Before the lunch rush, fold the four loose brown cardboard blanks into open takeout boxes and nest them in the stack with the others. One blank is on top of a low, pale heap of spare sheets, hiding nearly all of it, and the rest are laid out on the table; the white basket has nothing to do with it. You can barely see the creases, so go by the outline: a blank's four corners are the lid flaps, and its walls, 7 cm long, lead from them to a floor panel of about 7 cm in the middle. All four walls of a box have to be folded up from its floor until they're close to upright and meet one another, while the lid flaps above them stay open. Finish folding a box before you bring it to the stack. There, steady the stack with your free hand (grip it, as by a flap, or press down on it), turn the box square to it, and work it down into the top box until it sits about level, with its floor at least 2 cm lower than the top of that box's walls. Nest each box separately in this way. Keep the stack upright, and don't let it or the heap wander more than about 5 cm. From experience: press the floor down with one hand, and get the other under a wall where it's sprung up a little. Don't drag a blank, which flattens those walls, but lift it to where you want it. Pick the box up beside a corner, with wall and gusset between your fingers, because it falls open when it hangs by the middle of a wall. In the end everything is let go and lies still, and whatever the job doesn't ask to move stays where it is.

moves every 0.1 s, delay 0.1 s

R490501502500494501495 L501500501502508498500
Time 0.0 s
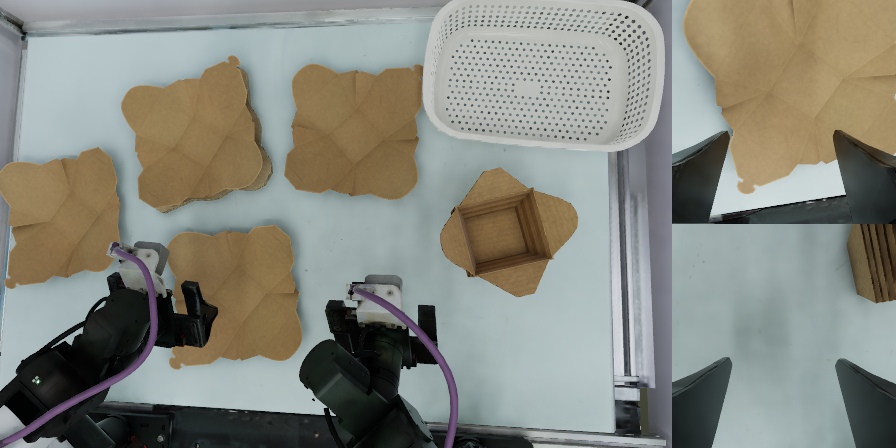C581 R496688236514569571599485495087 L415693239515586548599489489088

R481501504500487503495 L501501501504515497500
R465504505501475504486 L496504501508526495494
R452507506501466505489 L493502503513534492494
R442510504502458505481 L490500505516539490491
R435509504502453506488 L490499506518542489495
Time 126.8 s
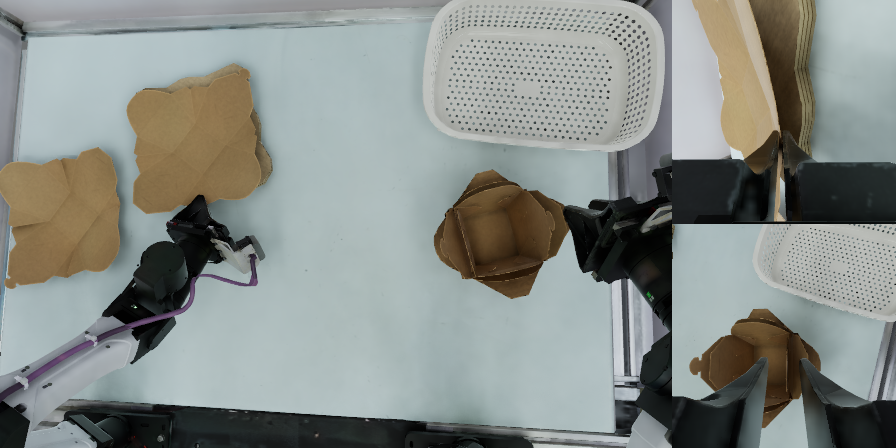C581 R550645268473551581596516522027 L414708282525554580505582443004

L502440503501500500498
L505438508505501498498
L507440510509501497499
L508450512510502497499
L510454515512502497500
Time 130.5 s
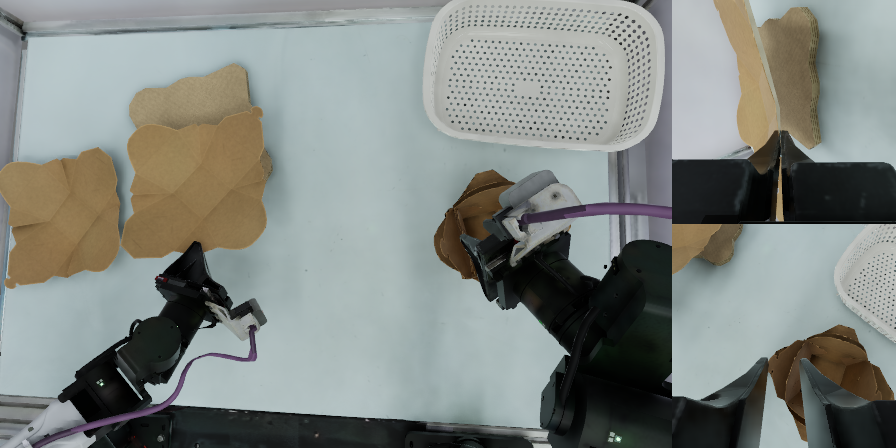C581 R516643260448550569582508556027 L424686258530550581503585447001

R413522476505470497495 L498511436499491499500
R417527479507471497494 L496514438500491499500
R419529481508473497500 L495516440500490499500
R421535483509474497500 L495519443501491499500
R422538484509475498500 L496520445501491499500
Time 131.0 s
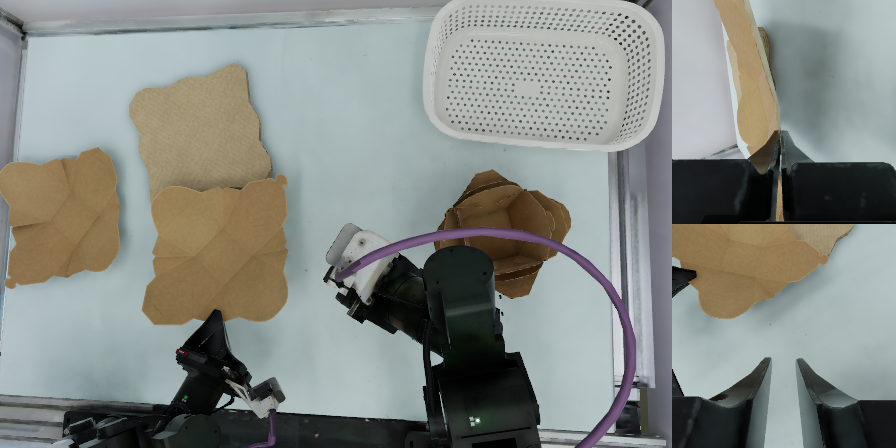C581 R477656247423551539548505587021 L432691229534550579503584445001

R427543486508477498500 L495521455502492501500
R432548487506478498500 L494518464502493502500
R448541490505484498500 L493506481503493501500
R462531492504488498500 L494496492504493499500
R479515498505494499500 L495490501504493498500
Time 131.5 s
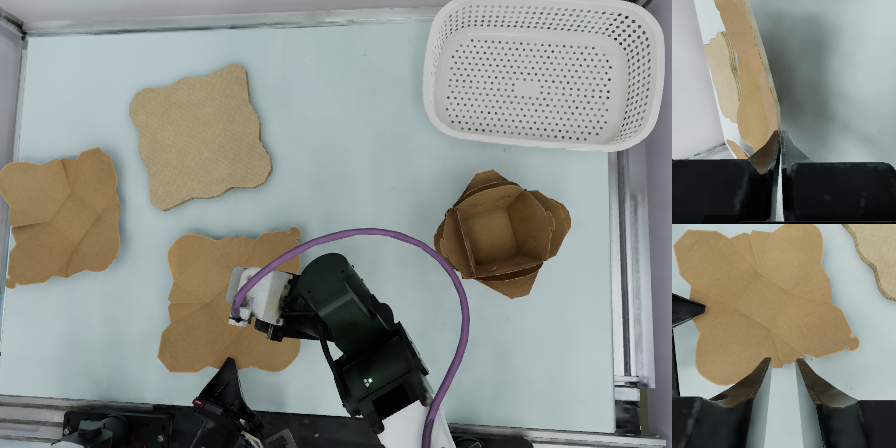C581 R453674239417553517522504597021 L433701213533553578500583444001

R489505502505497500500 L495489504504494498500
R495502502504498500500 L496489504504496499500
R498503502 L496490504504496500500
R498504500 L496490504504496500500
R498504500 L497491503503497500500
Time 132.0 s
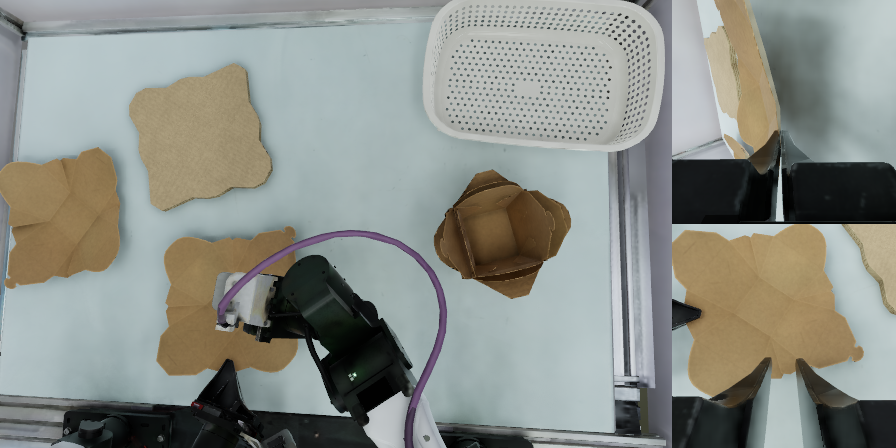C581 R451674240416552517520500598021 L432699213531551580503584446001

R499504500 L498493502
R499504499 L498497501
R499503499
R500502499
hold
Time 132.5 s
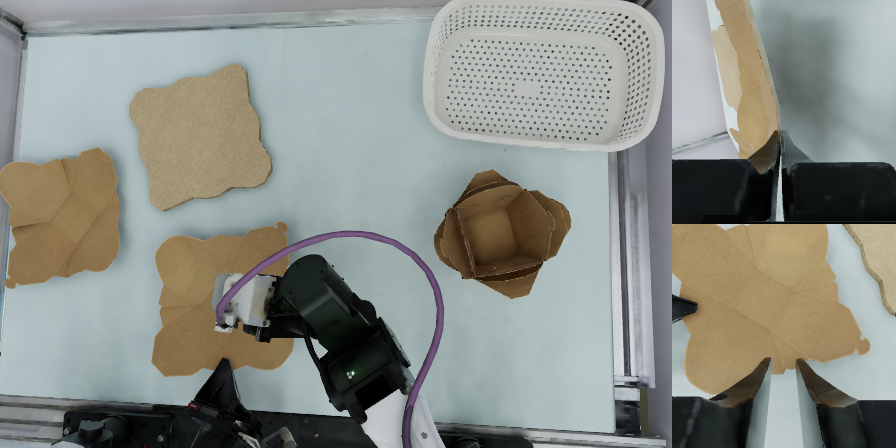C581 R451675240417553516519499598021 L431698214529549582504585448001

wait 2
R495506502500502500500 L504503500500500498500
R489512505501503499500 L506507500500500497500
R478530504501503497500 L507518501500500496500
R468543503500503495500 L506529502500500497500
R462554501499503494500 L501538503
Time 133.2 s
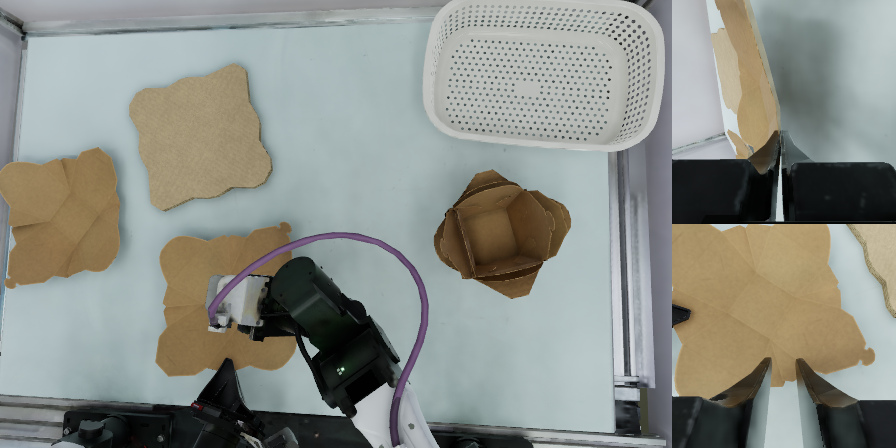C581 R446683240418555516518497598021 L434700214531548582507585447001

R458556501499503495500 L495540504500500501500
R459551502501504498500 L495533503500500501500
R460546503502504501500 L496525502500501501500
R467538503502504503500 L497519502
R472532504502504504500 L495517501
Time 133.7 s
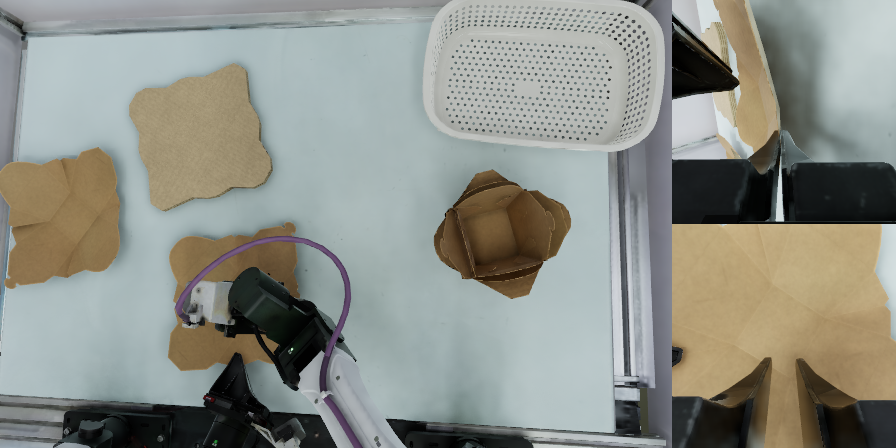C581 R433706237423563513516499599021 L433709215530547583506586450001

R481522505501504504500 L495516500497501503516
R487516505501503504500 L494515499497501503516
R493508504500503503500 L495514500497501503514
R496503503499503502500 L495512500497501502500
R497499502 L495512499497501502500
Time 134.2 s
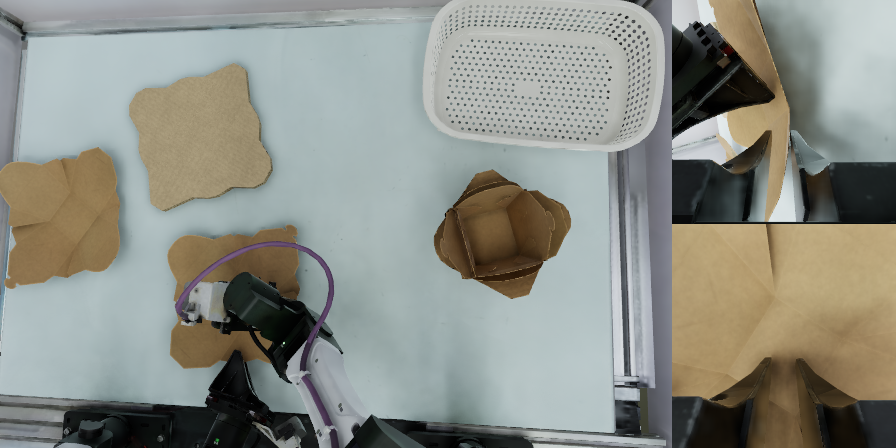C581 R428716237423562515517498599021 L433710215530546583506586450016

R497497502 L495511500497501503500
R498498501 L496509500498501503500
R498498501 L498505500
R498498501
R498498500
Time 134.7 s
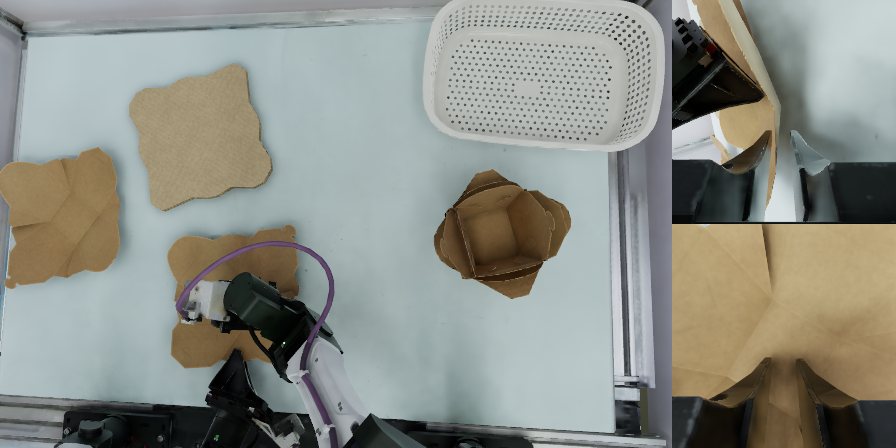C581 R427716237422561516518498598021 L432713215529549582504585448016

R499499500
hold
hold
hold
R500502500 L499499500
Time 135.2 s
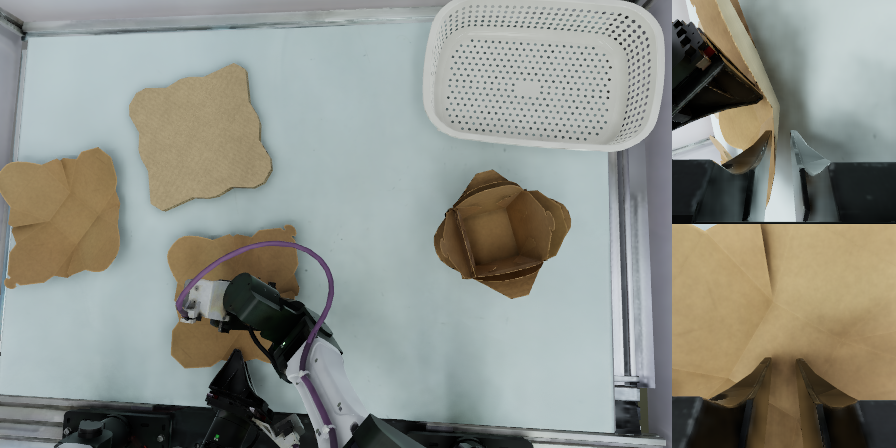C581 R427716237422561516519499598021 L432713215530549582504585448016

R500504500 L498499499
R500504500 L496499495500499501510
R501504499 L495499491500498501510
R502504499 L495497483500497501512
R503505498 L497493476500497500506
R505507497 L501486471501497499507
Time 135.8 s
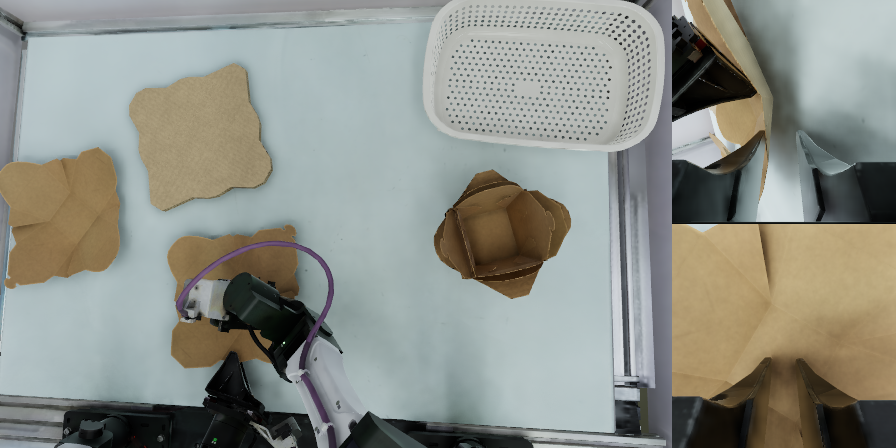C581 R426716238422560516519499598021 L430714212529551581501585447028

R507509496 L500482471503496499500
R507510496 L497477472504496500508
R508511495 L495473473505496501506
R509511495498499497500 L488468478503495504505
R509512494498499496500 L482464483501494507500
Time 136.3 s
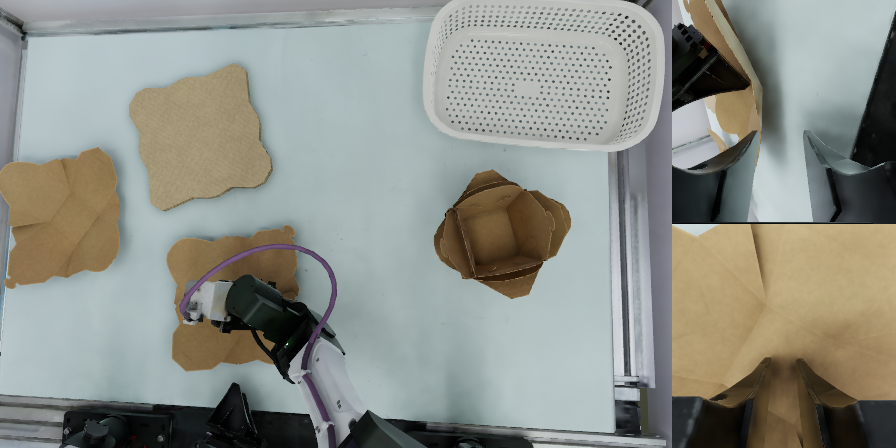C581 R426716238421558517519497598021 L433709199530553579500583445038

R509512494497499496500 L465465491496491516500
R509512494497499496500 L451467496490489523500
R509511494497499496500 L435469498482487529500
R509512494497499496500 L425469498477486532500
R509511494497499496500 L419471497470486532506
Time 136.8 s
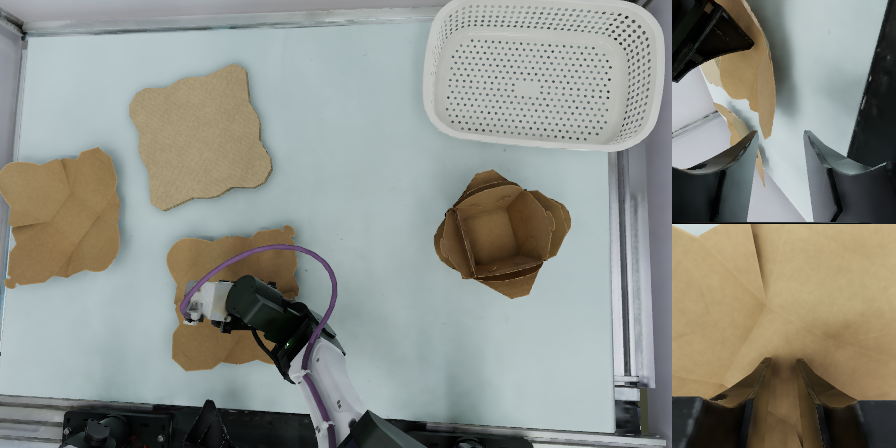C581 R426716238420558518519497598021 L420700196509566574490575434038

R509511494497500496500 L417472493465488533506
R508511494497499496500 L421476490461492528506
R508511495497500496500 L442482489470496521500
R508510495497500496500 L463487489480500515500
R508510495497500496500 L479492491489503512500
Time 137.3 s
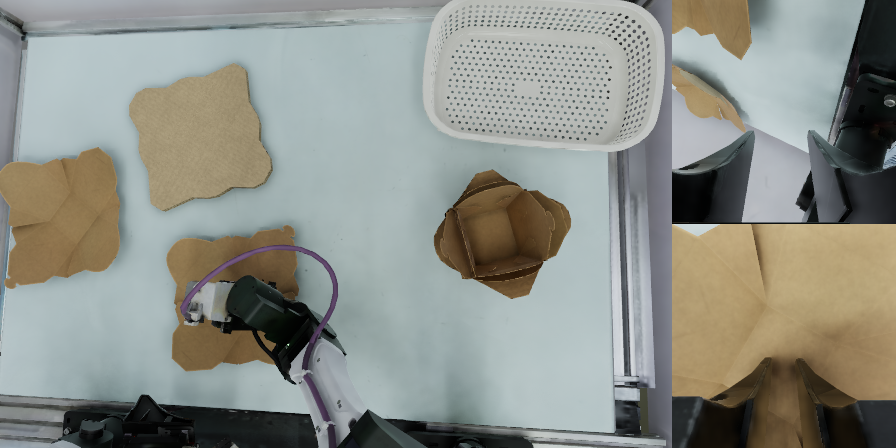C581 R426716238420557518519497598020 L399693196484587546487544411045

R507509495497500496500 L487494494494503510500
R507509495497500496500 L490494496497502507500
R507509495497500496500 L491494497498501506500
R507509495497500496500 L493494498499500505500
R506509495498500496500 L496495499
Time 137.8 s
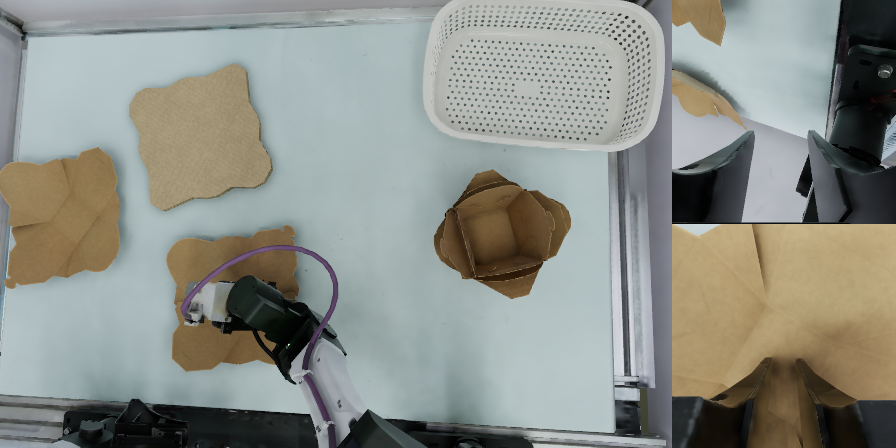C581 R426716238420557517519497598020 L396693194479588542482539410045

R506509495497500496500 L499496500
R507509495497500496500 L500498500
R507509496497500496500
R507509496497501496500
R506509496497501496500
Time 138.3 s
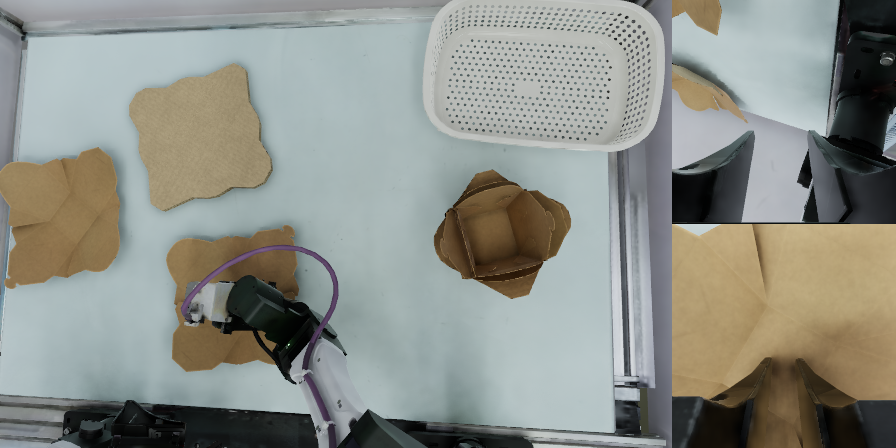C581 R426716238420557517518497598020 L395692194476588542481538409045

R506509496497501496500
R507509496497501496500 L502499507500502499500
R507509496497501496500 L503499514500504499500
R507509496497501496500 L501497526499504499500
R507509496497501496500 L500496537499504499500
R507509496497501496500 L496492537494503500500
R507509496497501496500 L493489533489503501500
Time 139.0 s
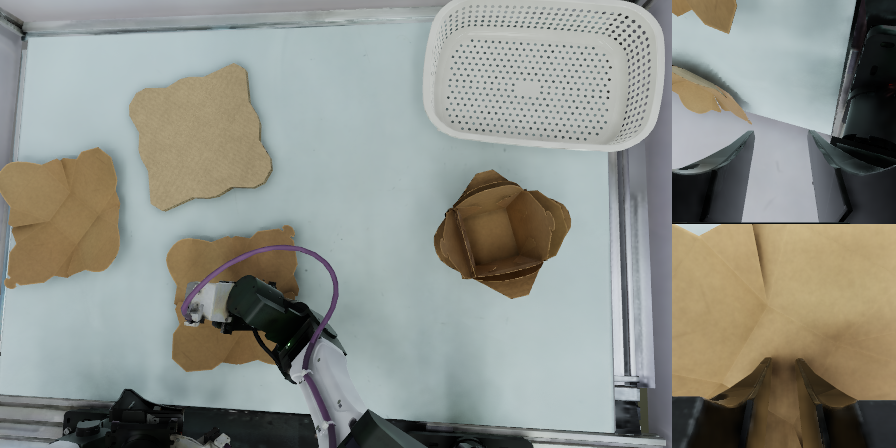C581 R426716238420557517518497598020 L394691200474589538481534408045

R507509496497501496500 L494484520479502499500
R507509496497501496500 L495481508470501496500
R507509496497501496500 L498482499464501490506
R507509496497501496500 L501486493461501487506
R507509496497501496500 L506494492462501481506
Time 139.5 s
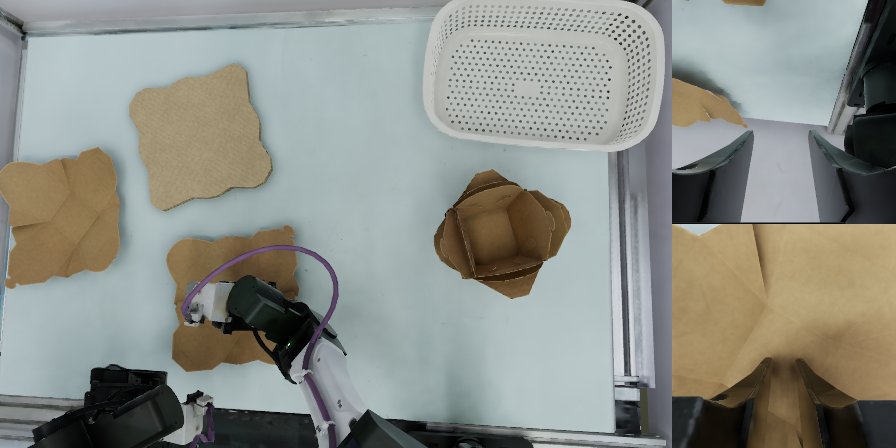C581 R426716238420557517518497598020 L391683208479597509490507401050

R507509496497501496500 L511498493464502475500
R506509496497501496500 L516504498470501468500
R507509496497501496500 L520507503475500462500
R507509496497501496500 L523512511483499457500
R507509496497501496500 L526516519489498454500
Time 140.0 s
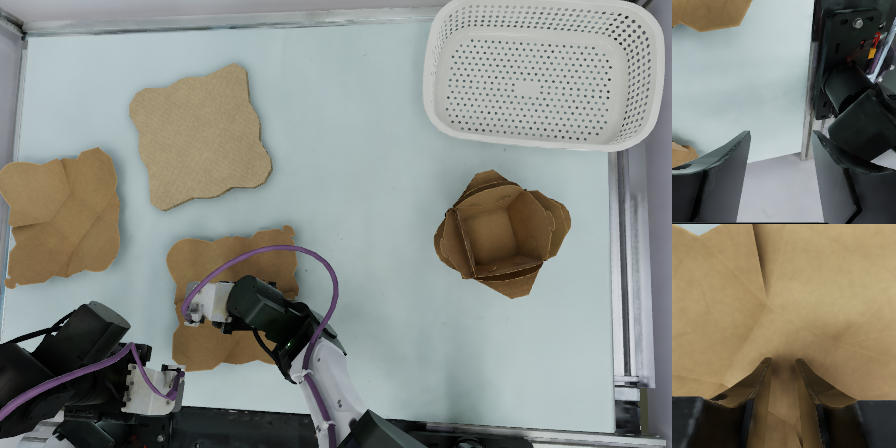C581 R426716238420557517518497598020 L392683210505597476495477403052

R507509496497501496500 L525522529499497452505
R506509496497501496500 L523528536505495451505
R507509496497501496500 L517534543513493452506
R507509496497501496500 L513535552521491452500
R507509496497501496500 L505538554526489457500
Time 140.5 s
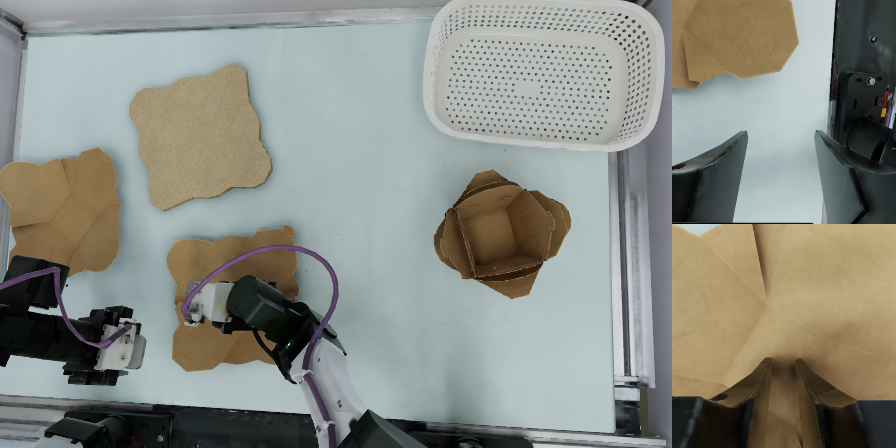C581 R426716238420557517518497598020 L394692219553582476496474403057

R507509496497501496500 L498539555530487461500
R507509496497501496500 L497538546527487469500
R507509496497501496500 L498536538524488475500
R507509496497501496500 L507530527518493482500
R507509496497501496500 L514525519513496486500
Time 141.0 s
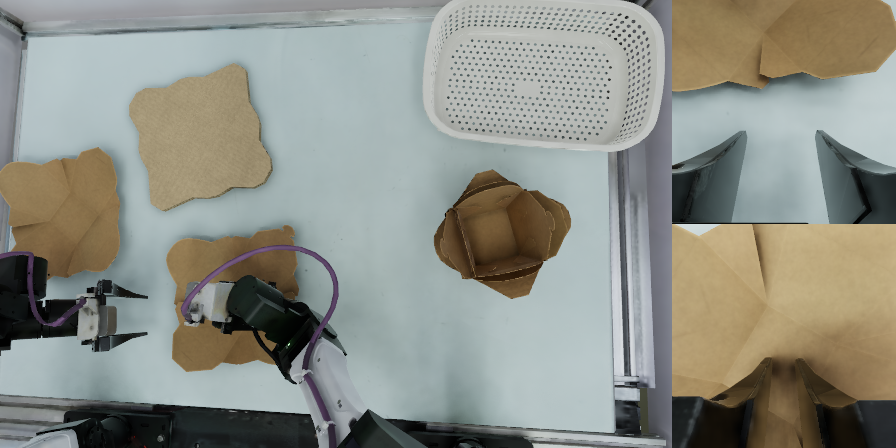C581 R426716238420557517518497598020 L390710233581559503508494401058

R506509496497501496500 L516518511509498489500
R506509496497501496500 L515512506506498490500
R507509496497501496500 L512505503504498492500
R507509496497501496500 L510501502503498493500
R507509496497501496500 L508499501502498493500
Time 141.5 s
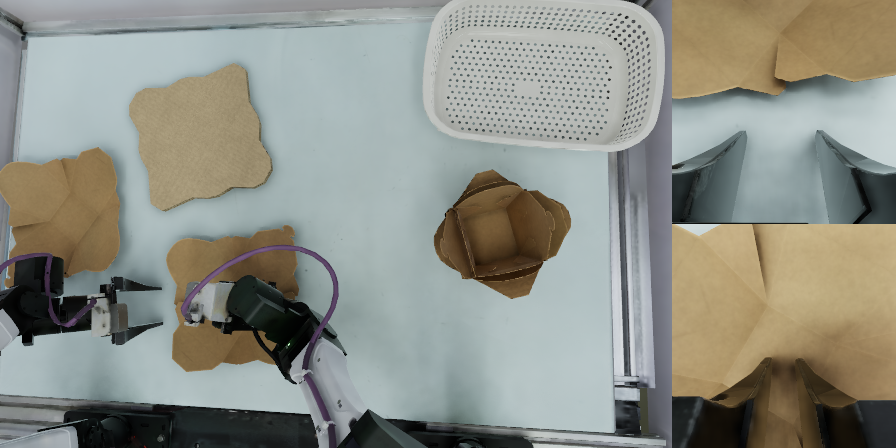C581 R426716238420557517518497598020 L393715235583555507508500400058

R507509496497501496500 L508498499501498493500
R507509496497501496500 L508498498500498493500
R507509496497501496500 L508498498500498493500
R507509496497501496500 L507498498500498494500
R507509496497501496500 L505499499500498496500
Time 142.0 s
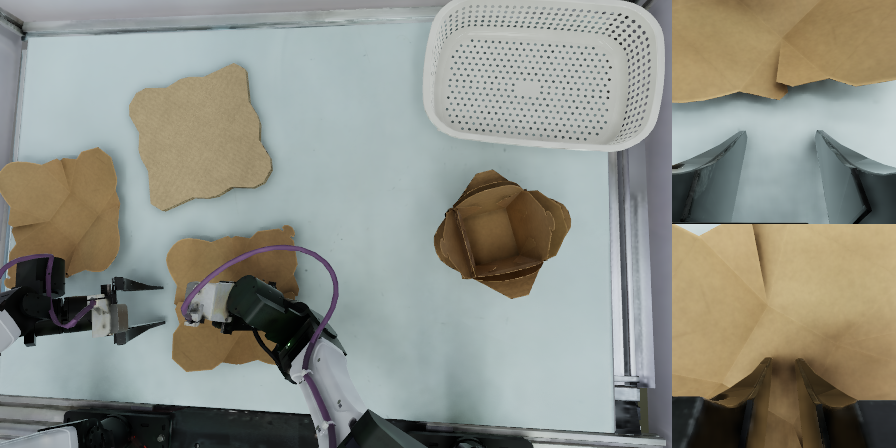C581 R426716238420557517518497598020 L394715235585552508509500400058

R507509496497501496500 L503499500
R507509496497501496500
R506509496497501496500
R507509496497501496500
R506509496497501496500
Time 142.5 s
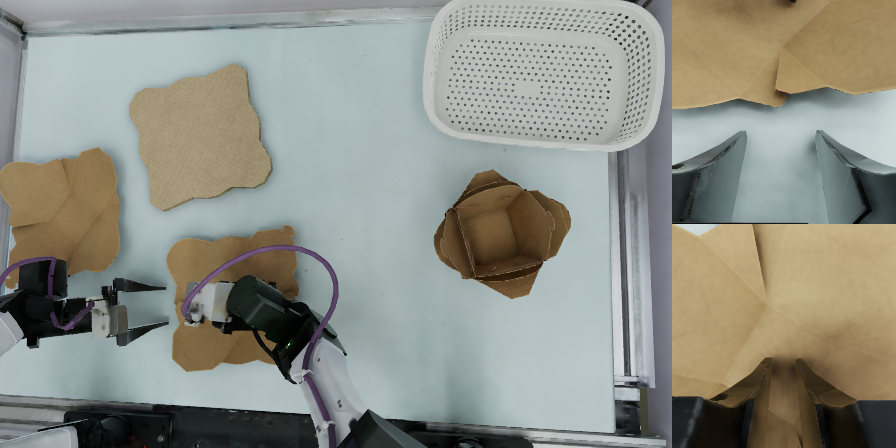C581 R426716238420557517518497598020 L395715235587549509510501401058

R507509496497501496500
R507509496497501496500 L501499500501500499500
R507509496497501496500 L503499501502501497500
R507509496497501496500 L509500503503500493500
R507509496497501496500 L513501504503500490500
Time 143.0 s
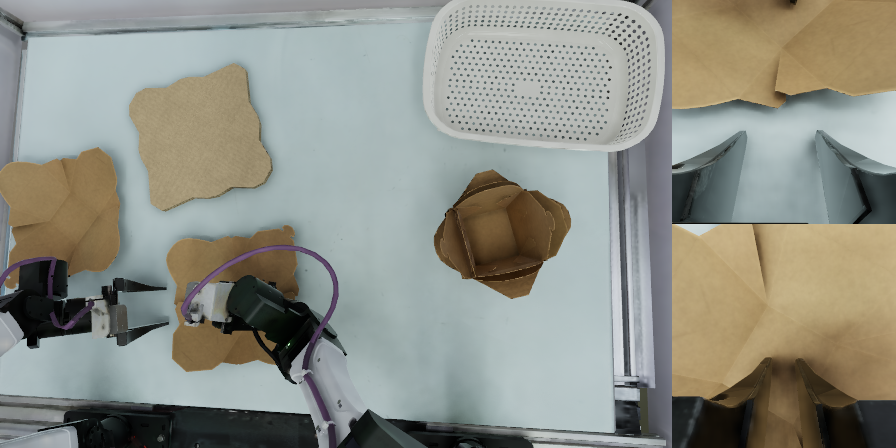C581 R426716238420557517518497598020 L395715235587548510511500401058

R507509496497501496500 L520502505503499488500
R507509496497501496500 L524502506502499487500
R507509496497501496500 L526497507502499489500
R507509496497501496500 L527494509502499490500
R507509496497501496500 L526489510501499492500
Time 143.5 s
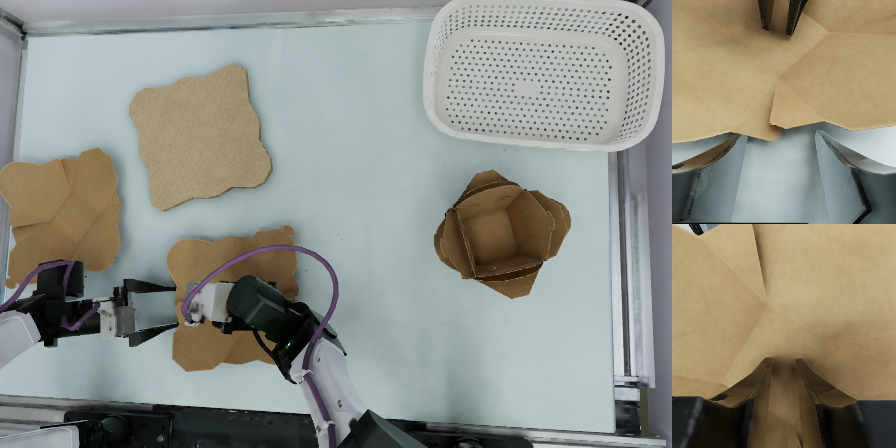C581 R426716238420557517518497598020 L404716235593536509510499401058

R507509496497501496500 L526484511502498493500
R507509496497501496500 L524478513503498494493
R507509495497501496500 L523475513504498494493
R507505494497501495500 L520475513504498494483
R508501493496501495500 L518476510503499495488
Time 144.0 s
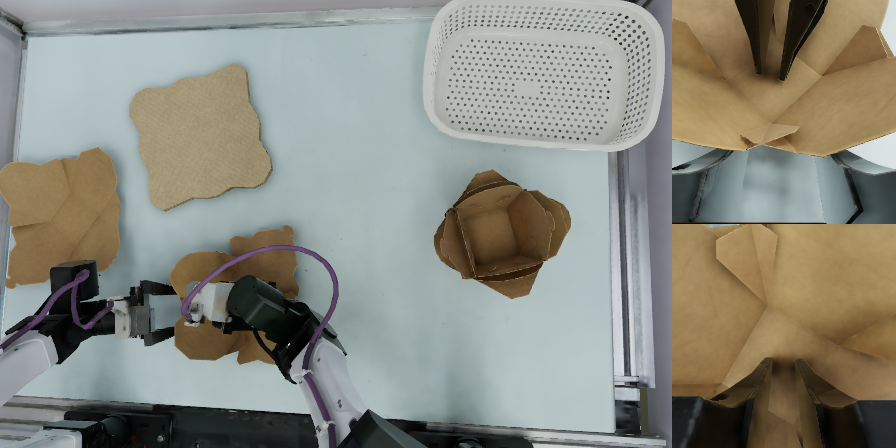C581 R426716238420557517518497598020 L413711235595530509510497401049

R509491493496500495500 L513481508503499496492
R510481493497500496500 L510484507503500497500
R519468496498499499505 L506489506503500498500
R527455500500498503505 L503493506504500499500
R538445508503497510515 L501494505504500500500
